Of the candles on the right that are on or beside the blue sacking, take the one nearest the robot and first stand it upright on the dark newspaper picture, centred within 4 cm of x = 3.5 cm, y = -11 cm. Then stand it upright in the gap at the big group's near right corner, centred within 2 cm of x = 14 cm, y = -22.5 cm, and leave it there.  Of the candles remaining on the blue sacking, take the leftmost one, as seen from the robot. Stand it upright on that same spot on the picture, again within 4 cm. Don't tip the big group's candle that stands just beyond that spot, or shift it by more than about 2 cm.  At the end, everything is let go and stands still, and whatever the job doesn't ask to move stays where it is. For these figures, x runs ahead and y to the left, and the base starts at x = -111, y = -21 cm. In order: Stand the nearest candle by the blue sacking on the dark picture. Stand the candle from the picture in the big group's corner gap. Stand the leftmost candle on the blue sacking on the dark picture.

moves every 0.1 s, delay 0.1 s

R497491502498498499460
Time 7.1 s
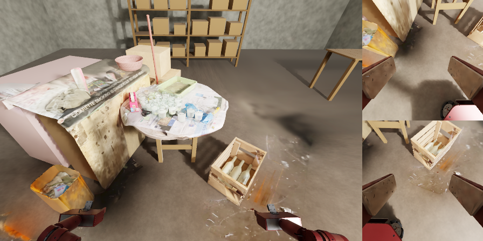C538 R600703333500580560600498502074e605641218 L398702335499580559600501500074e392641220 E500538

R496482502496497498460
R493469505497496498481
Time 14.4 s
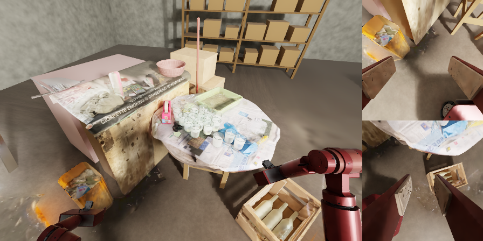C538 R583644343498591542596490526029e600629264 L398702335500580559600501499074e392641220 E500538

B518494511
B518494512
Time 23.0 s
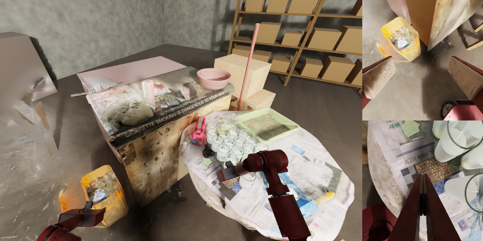C538 R554668360498591542596489527000e579627266 L398702335500580559600501499074e392641220 E500538

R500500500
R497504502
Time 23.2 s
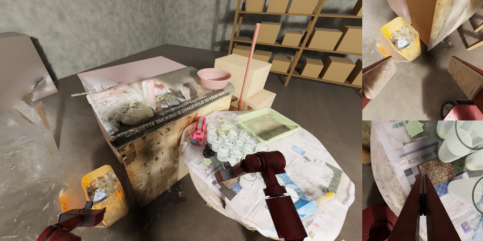C538 R554668360498591542596490527000e578626265 L398702335500580559600501499074e392641220 E500538

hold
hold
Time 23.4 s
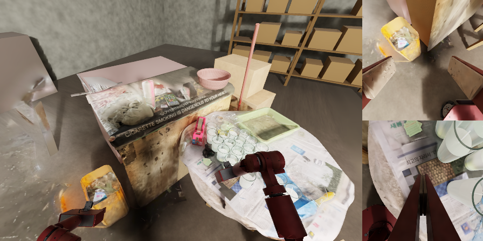C538 R554669360498591542596490527000e578626265 L398702335500580559600501499074e392641220 E500538

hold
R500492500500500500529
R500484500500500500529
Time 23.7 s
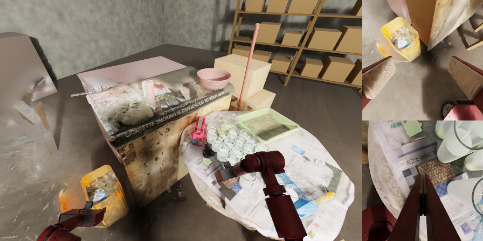C538 R554669360498591542596490527009e578626266 L398702335500580559600501499074e392641220 E500538

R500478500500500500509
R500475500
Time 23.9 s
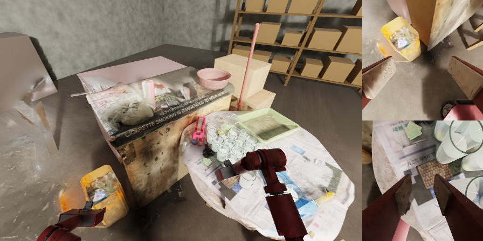C538 R554663360498591542596490527029e577625267 L398702335500580559600501499074e392641220 E500538

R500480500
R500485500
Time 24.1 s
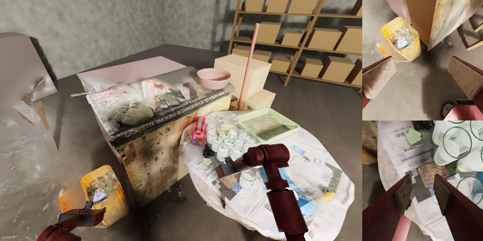C538 R554659360498591542596490527029e577624269 L398702335500580559600501499074e392641220 E500538

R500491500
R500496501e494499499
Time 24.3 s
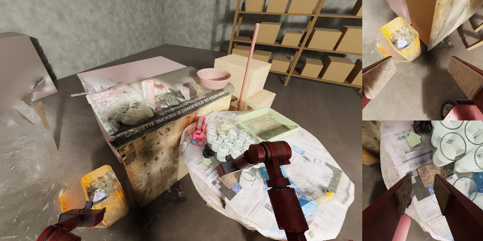C538 R554657360498591542596490527029e577623269 L398702335500580559600501499074e392641220 E500538

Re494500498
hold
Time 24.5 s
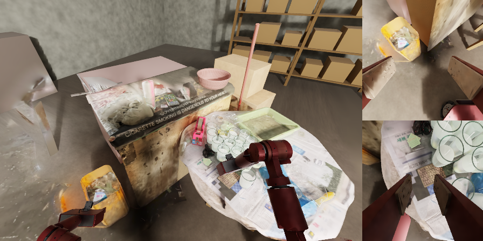C538 R554656360498591542596489527029e576623269 L398702335500580559600501499074e392641220 E500538

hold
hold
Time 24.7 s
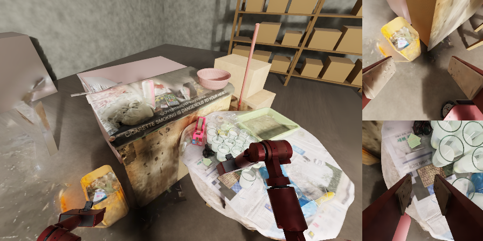C538 R554656360498591542596490527029e575623269 L398702335500580559600501499074e392641220 E500538

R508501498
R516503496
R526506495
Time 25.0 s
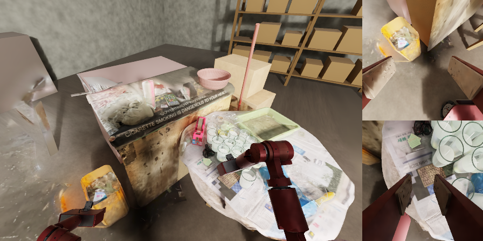C538 R556656360498591542596490528029e576624269 L398702335500580559600501499074e392641220 E500538

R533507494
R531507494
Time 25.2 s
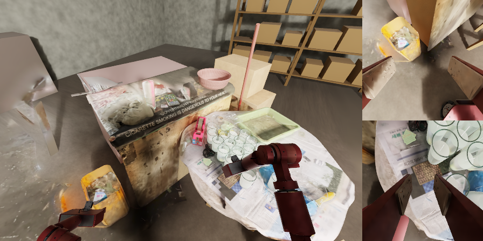C538 R562657359498591542596490528029e580625267 L398702335500580559600501499074e392641220 E500538

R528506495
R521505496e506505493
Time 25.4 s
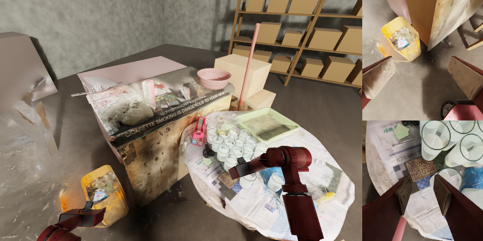C538 R568659357498591542596490528029e583627266 L398702335500580559600501499074e392641220 E500538

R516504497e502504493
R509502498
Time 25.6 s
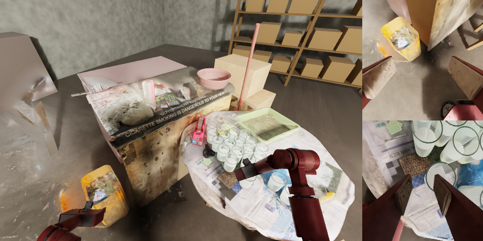C538 R573660357498591542596490527029e585628264 L398702335500580559600501499074e392641220 E500538

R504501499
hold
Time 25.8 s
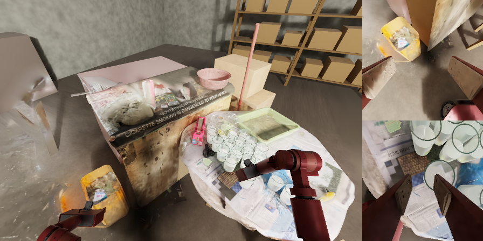C538 R574660356498591542596490527029e585628264 L398702335500580559600501499074e392641220 E500538

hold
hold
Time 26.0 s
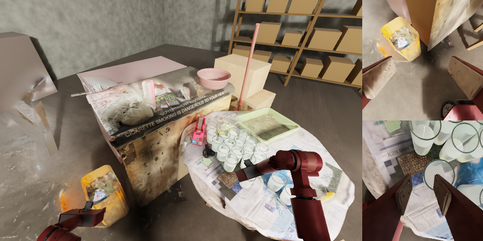C538 R574660356498591542596490527029e585628264 L398702335500580559600501499074e392641220 E500538

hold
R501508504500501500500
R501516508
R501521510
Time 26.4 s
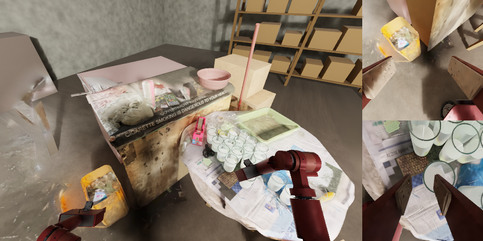C538 R574662358498591542596490527029e585628264 L398702335500580559600501499074e392641220 E500538

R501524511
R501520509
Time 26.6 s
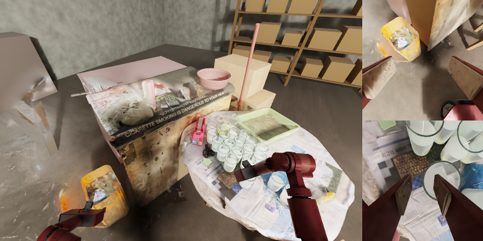C538 R574667360498591542596490527029e585629264 L398702335500580559600501499074e392641220 E500538

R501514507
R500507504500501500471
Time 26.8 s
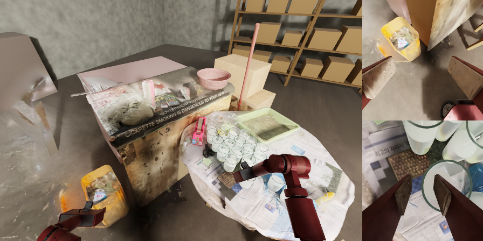C538 R575672362498591542596490527029e586628264 L398702335500580559600501499074e392641220 E500538

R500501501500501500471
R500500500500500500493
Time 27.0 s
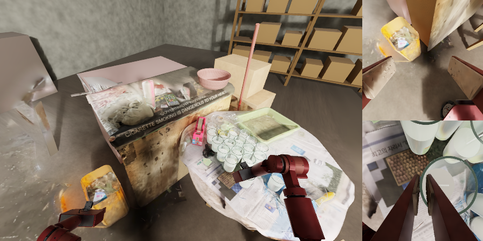C538 R575672362498591542596490526007e586628264 L398702335500580559600501499074e392641220 E500538

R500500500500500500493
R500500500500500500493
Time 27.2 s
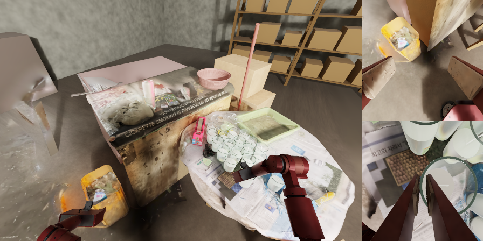C538 R575672362498591542596490526007e586628264 L398702335500580559600501499074e392641220 E500538

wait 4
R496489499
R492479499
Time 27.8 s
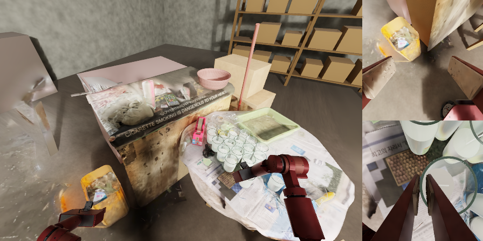C538 R575672362499591541596490526007e585628264 L398702335500580559600501499074e392641220 E500538

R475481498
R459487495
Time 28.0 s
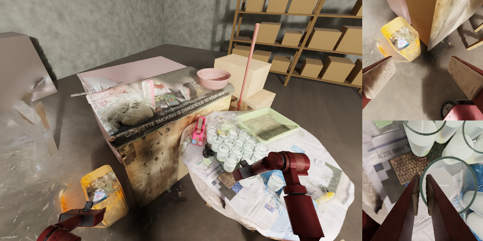C538 R572668361499591541596490525007e584627265 L398702335500580559600501499074e392641220 E500538

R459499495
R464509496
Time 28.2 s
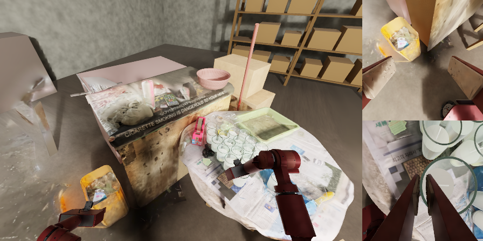C538 R563666360499591541596490525007e579626265 L398702335500580559600501499074e392641220 E500538

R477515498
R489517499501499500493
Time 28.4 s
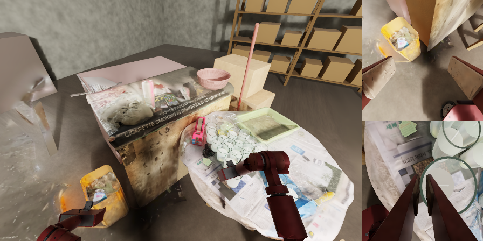C538 R554669360498591541596490526007e575626264 L398702335500580559600501499074e392641220 E500538

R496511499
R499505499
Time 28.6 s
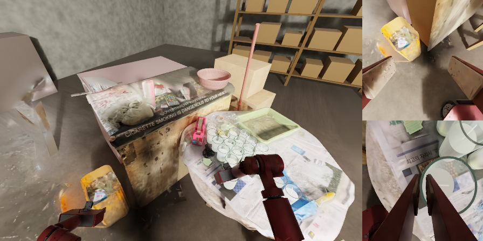C538 R554672359498591542596490526007e574627263 L398702335500580559600501499074e392641220 E500538

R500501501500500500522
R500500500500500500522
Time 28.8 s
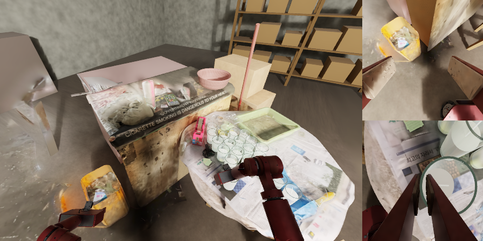C538 R554672359498591542596490526015e574627263 L398702335500580559600501499074e392641220 E500538

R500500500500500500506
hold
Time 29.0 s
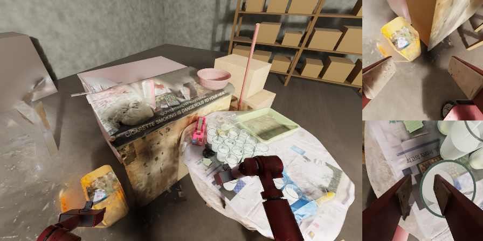C538 R554672359498591542596490526029e574627263 L398702335500580559600501499074e392641220 E500538

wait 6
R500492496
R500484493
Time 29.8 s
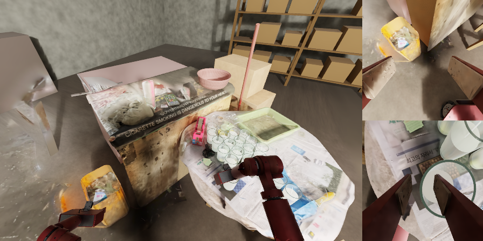C538 R554672359498591542596490526029e574627263 L398702335500580559600501499074e392641220 E500538

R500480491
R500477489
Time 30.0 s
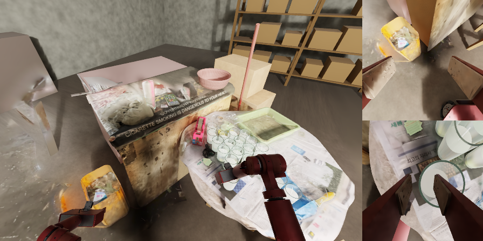C538 R554668358498591542596490526029e574627262 L398702335500580559600501499074e392641220 E500538

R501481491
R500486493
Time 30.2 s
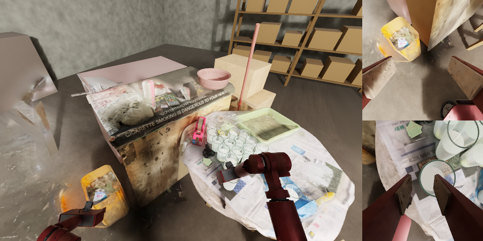C538 R555663356498591542596489526029e574627262 L398702335500580559600501499074e392641220 E500538

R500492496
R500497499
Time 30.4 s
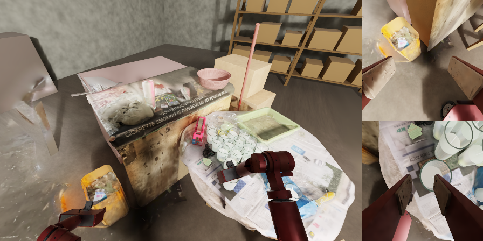C538 R555660354498591542596489526029e574627262 L398702335500580559600501499074e392641220 E500538

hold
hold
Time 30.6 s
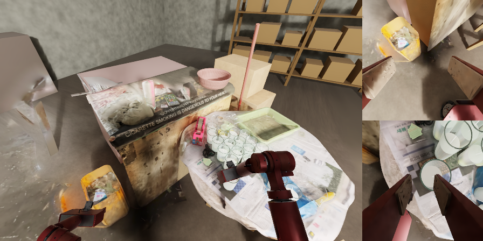C538 R555660354498591542596489526029e574627262 L398702335500580559600501499074e392641220 E500538

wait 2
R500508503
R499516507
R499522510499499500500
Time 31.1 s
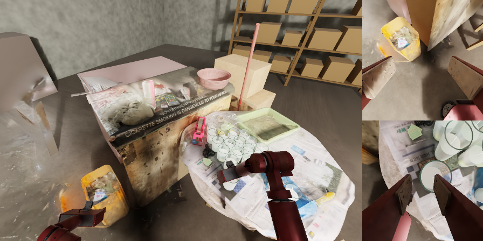C538 R554662355498590543596489526029e574627262 L398702335500580559600501499074e392641220 E500538

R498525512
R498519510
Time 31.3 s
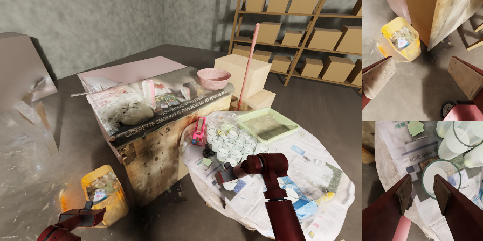C538 R553669358498591542596490527029e574627263 L398702335500580559600501499074e392641220 E500538

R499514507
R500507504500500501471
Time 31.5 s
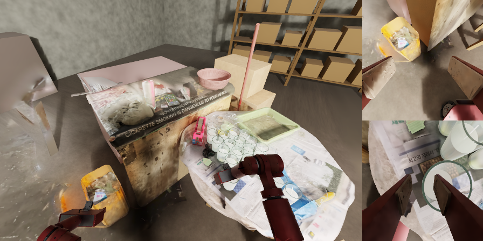C538 R553671359498591542596490528029e574627263 L398702335500580559600501499074e392641220 E500538

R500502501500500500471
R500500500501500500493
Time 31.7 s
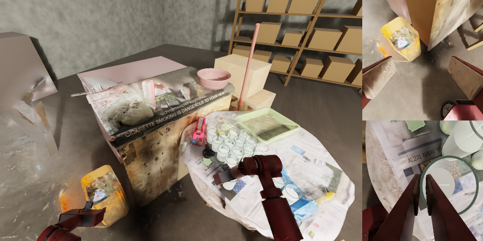C538 R553673359497591541596490528007e574627263 L398702335500580559600501499074e392641220 E500538

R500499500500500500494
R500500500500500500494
